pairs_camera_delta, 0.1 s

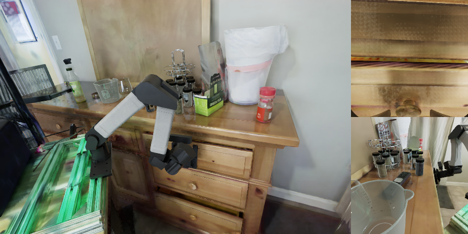R 66 195 799, 42 -17 89, 91 7 -42, 64. Camera 360, -9 -88 -46

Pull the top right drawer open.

position x=+3 y=-4 z=+17 rotation rx=+0.2 ry=+0.0 rz=+4.3 grip=-1
